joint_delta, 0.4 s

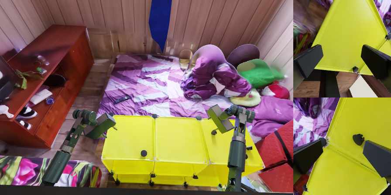R joints -82 99 115 -92 -12 76 41, 580 -433 99, 31 -14 -94, -88 -43 -22, 71. L joints -89 -105 107 -97 1 86 -48, 501 217 94, 19 -30 -94, 52 -78 35, 70. Torso joints 136. Base. Camera 108 -1 878, 66 0 -76, 2 -100 2

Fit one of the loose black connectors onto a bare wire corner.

R600510524638357563815495 L434439485647402562320495 B500500500
